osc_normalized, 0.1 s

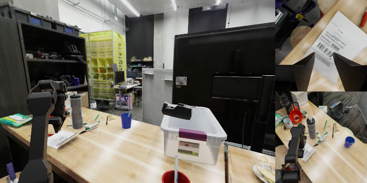R 235 320 90, -14 1 -99, 68 73 -9, 40. Camera -113 -427 442, 83 52 -19, 53 -85 0

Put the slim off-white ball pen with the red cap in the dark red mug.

[0.001, 0.011, -0.002, 0.007, 0.002, -0.010, 0.06]
